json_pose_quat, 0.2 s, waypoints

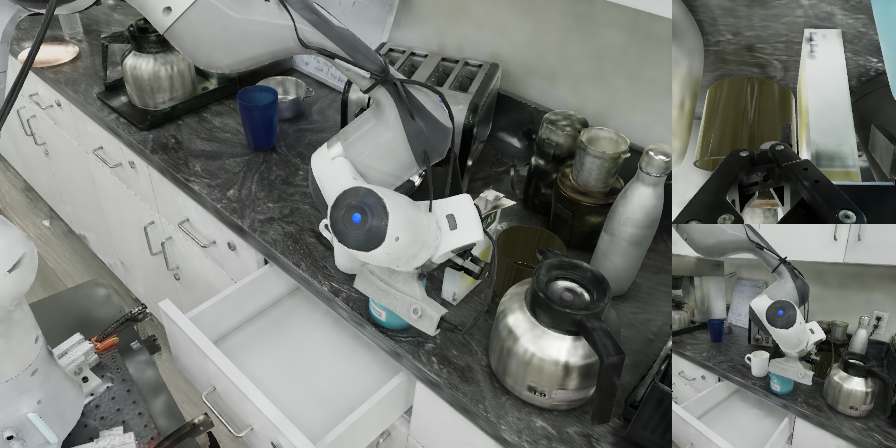R 628 -192 280, 71 17 -68, -24 97 0, 60. Camera 88 -651 925, 43 63 -65, 83 -56 0
{"arm": {"position": [0.628, -0.192, 0.280], "rotation": [0.396, -0.109, 0.910, 0.048], "gripper": 0.060}}

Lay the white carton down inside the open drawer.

{"arm": {"position": [0.632, -0.196, 0.282], "rotation": [0.396, -0.105, 0.911, 0.046]}}
